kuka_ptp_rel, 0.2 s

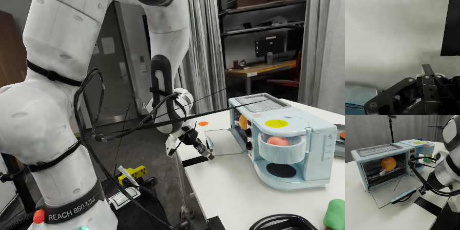R joints -15 33 34 -138 -113 136 139, 478 125 29, 51 -29 -81, 37 92 -9, 0. Camera 78 -446 465, 39 87 -31, 88 -45 -16

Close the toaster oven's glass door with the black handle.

PTP_REL {A1 -0.96, A2 -3.40, A3 0.78, A4 -0.85, A5 3.20, A6 1.85, A7 -1.28}
GRIP(0.0)
